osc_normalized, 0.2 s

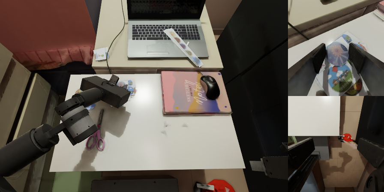R 295 -413 142, 0 1 -100, -1 -100 -1, 86. L 623 48 31, 60 -31 -74, -47 -88 -1, 44. Camera 313 -39 599, 41 -3 -91, -2 -100 2

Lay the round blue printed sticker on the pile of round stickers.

[0.000, 0.000, 0.000, 0.000, 0.000, 0.000, -1.00, -0.007, 0.004, 0.099, -0.001, 0.005, 0.001, 0.11]
